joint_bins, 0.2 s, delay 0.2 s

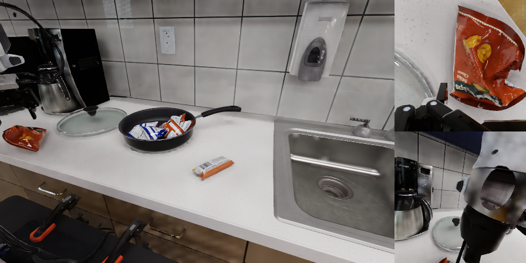R joints 0 19 50 -134 -33 151 24, 341 427 90, 11 9 -99, -75 66 -3, 88. Camera 9 -328 361, 83 31 -47, 35 -94 0

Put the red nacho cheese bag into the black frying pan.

128 129 128 128 127 128 129 255
